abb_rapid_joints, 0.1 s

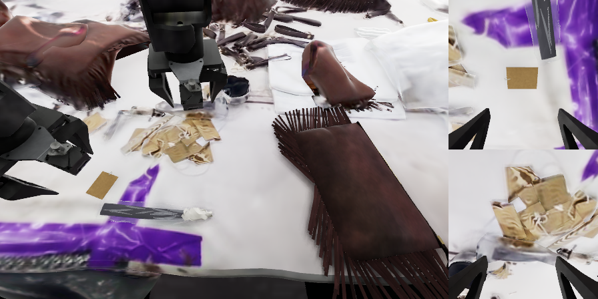R joints -113 -4 104 -94 9 69 -27, 469 90 104, 3 4 -100, -23 97 3, 73. L joints 112 -74 -116 132 82 -51 -78, 329 280 78, -1 -1 -100, -95 31 1, 73. Torso joints 162. Base. Camera 218 23 332, 52 1 -86, 2 -100 0
T_ROB_R: MoveAbsJ [-112.8,-4.0,104.5,-94.4,8.6,68.5,-27.4], vmax, fine, tool0;
T_ROB_R: g_MoveTo 72.8;
T_ROB_L: MoveAbsJ [111.9,-74.1,-116.1,131.9,82.1,-51.0,-77.8], vmax, fine, tool0;
T_ROB_L: g_MoveTo 73.3;
Set_torso [162.4];
Set_base [0.0,0.0,0.0];

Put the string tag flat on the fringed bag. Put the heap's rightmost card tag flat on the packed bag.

T_ROB_R: MoveAbsJ [-112.5,-4.5,105.3,-94.4,8.2,69.0,-27.7], vmax, fine, tool0;
T_ROB_R: g_MoveTo 72.4;
T_ROB_L: g_MoveTo 74.5;
